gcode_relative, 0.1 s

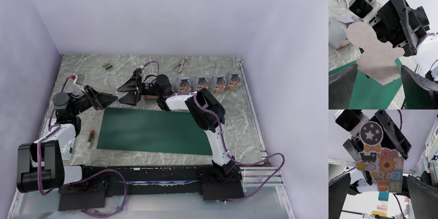R 324 131 224, 1 99 13, 2 13 -99, 87. L 316 167 221, 58 -82 1, -59 -40 70, 68. Camera -160 24 952, 48 -9 -87, -8 -100 6

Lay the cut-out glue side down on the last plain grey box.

T1 G91 G1 X0.1 Y2.6 Z0.6 A0.0 B0.0 C0.0 S87.8
T2 G91 G1 X0.0 Y0.0 Z0.0 A0.0 B0.0 C0.0 S57.9
